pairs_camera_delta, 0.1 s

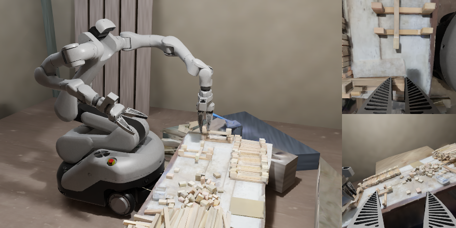R -159 55 1671, 87 48 -14, -43 58 -69, 119. L 199 82 1964, 2 92 40, -97 -9 25, 31. Camera 849, 0 -94 -34

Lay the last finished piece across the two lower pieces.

L: position x=-10 y=+0 z=-12 rotation rx=+0.0 ry=+12.5 rz=+4.5 grip=-13
